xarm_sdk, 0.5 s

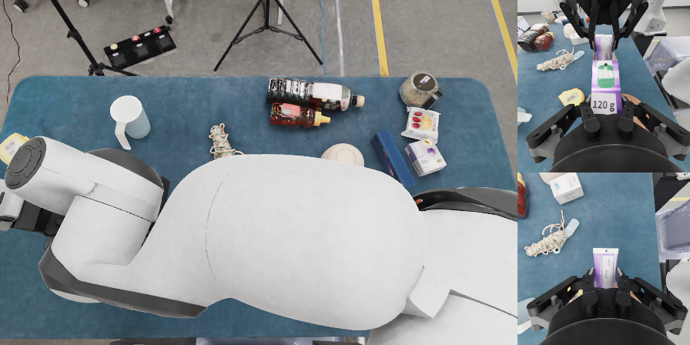R 306 197 153, 0 -26 -97, -100 3 -1, 41. L 306 341 121, -1 -72 -70, -100 2 0, 52. Camera 160 0 844, 36 1 -93, 5 -100 1
right.set_servo_cartesian([306.0, 197.0, 152.9, -179.6, -15.1, -91.6])
right.set_gripper_position(411)
left.set_servo_cartesian([306.4, 340.7, 121.1, 179.7, -46.0, -90.7])
left.set_gripper_position(522)

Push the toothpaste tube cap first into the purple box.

right.set_servo_cartesian([306.1, 210.2, 147.2, -180.0, -15.0, -91.4])
right.set_gripper_position(15)
left.set_servo_cartesian([308.3, 342.6, 122.4, 179.6, -46.4, -90.6])
left.set_gripper_position(124)
